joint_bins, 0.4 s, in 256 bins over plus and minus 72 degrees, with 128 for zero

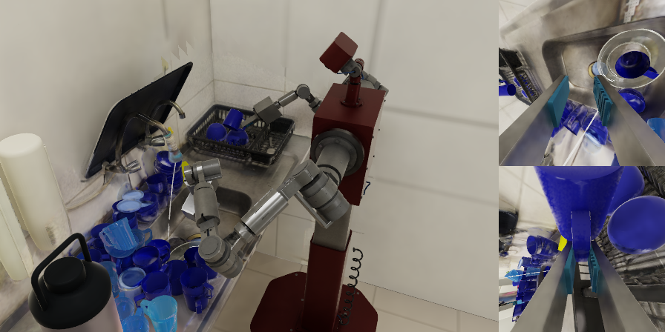R joints 120 -78 89 103 36 -77 -142, 501 -348 270, 74 43 -52, -10 -69 -71, 13. L joints -135 -43 144 -117 -74 72 128, 393 250 271, 12 -51 -85, 12 86 -50, 29. Camera -155 1224 1207, 31 -77 -56, -93 -37 0

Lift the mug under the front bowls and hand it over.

145 136 102 111 90 116 130 0 124 141 133 128 127 150 115 103
